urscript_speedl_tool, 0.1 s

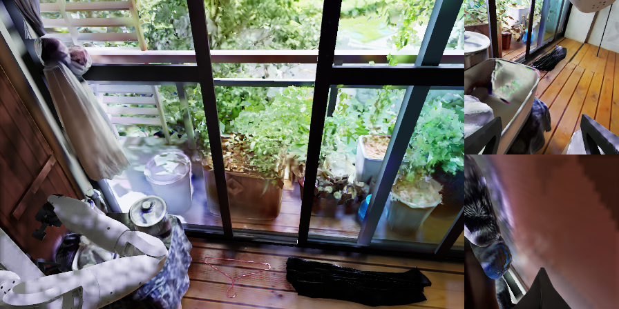R -867 1101 834, -57 80 19, -79 -59 13, 0. L -750 1114 608, 94 22 28, 32 -16 -93, 70. Camera 1713, -5 67 74, 100 7 0

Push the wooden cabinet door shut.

speedl(in_tool([-0.015, -0.004, -0.003, 0.00, 0.00, 0.00]), a=5) # right
rq_move(255) # right
speedl(in_tool([0.000, 0.000, 0.000, 0.00, 0.00, 0.00]), a=5) # left
rq_move(55) # left
